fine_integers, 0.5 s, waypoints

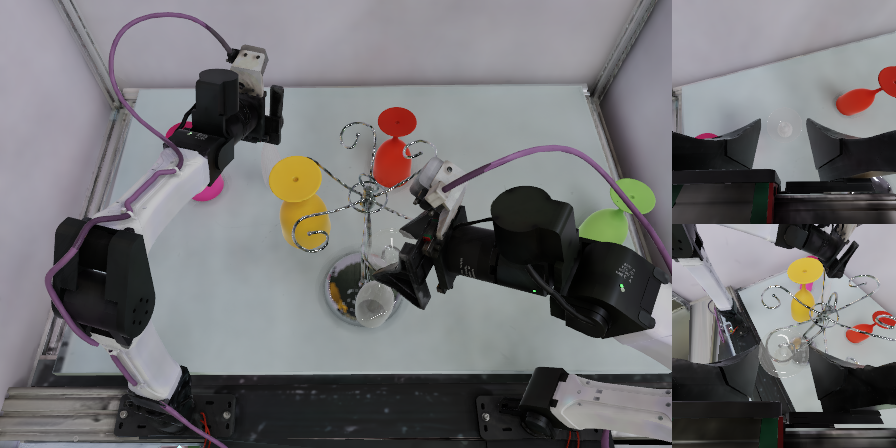R 137 -49 345, 43 84 -34, 87 -48 -7, 71. L 491 171 210, 87 -23 -44, -27 -96 -1, 70. Camera -178 5 941, 51 3 -86, 1 -100 -3
13729,-4858,34462,-18828,-10531,-12565,7063,49138,17144,21042,25324,-3496,15840,7045

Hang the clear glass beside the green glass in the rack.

13856,-4884,33918,-19007,-10552,-12565,2970,49145,17154,21047,25320,-3489,15858,6984
